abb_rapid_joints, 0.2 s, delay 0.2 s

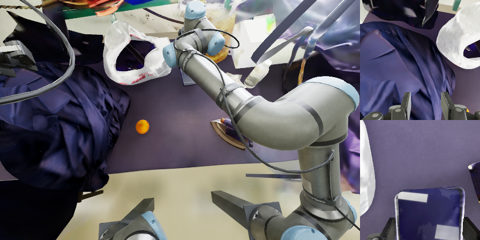R joints -63 -144 -52 -75 92 23, 786 -54 41, 0 0 -100, 6 -100 0, 84. L joints -63 -77 -95 -75 86 11, 508 395 434, 41 11 -91, 26 -97 0, 43. Camera 255 68 745, 31 -7 -95, -10 -99 4
T_ROB_R: MoveAbsJ [-63.1,-143.7,-52.4,-74.9,91.6,23.3], vmax, fine, tool0;
T_ROB_R: g_MoveTo 83.7;
T_ROB_L: MoveAbsJ [-62.7,-77.3,-94.7,-74.7,85.9,11.3], vmax, fine, tool0;
T_ROB_L: g_MoveTo 42.7;

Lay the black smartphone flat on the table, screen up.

T_ROB_R: MoveAbsJ [-63.6,-140.7,-56.8,-76.2,94.1,23.8], vmax, fine, tool0;
T_ROB_R: g_MoveTo 43.0;
T_ROB_L: g_MoveTo 41.8;
